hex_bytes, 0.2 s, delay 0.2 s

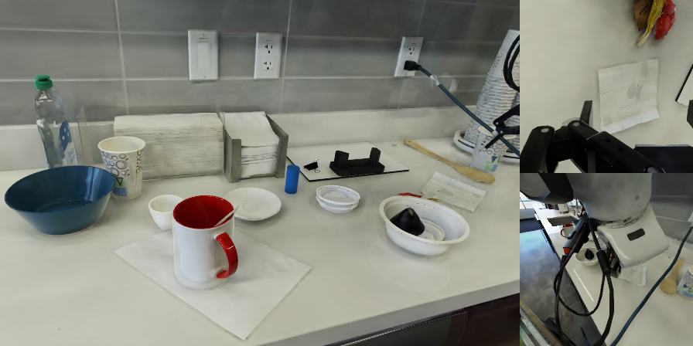R 512 275 643, -34 88 33, -63 -47 62, 84. Camera 401, 3 45 89, 100 -6 0

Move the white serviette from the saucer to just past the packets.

done
